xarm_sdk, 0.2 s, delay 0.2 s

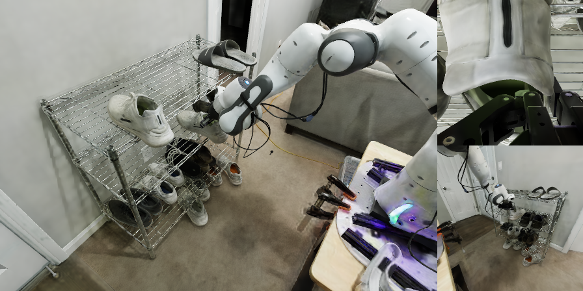R 780 18 -43, 56 3 -83, -5 100 1, 12. Camera 220 673 661, 42 -58 -70, -79 -61 4
arm.set_servo_cartesian([779.6, 17.6, -43.0, 179.6, 33.9, -177.4])
arm.set_gripper_position(121)

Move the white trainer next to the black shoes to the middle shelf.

arm.set_servo_cartesian([793.1, 20.5, -55.3, 178.5, 34.7, -178.0])
arm.set_gripper_position(4)
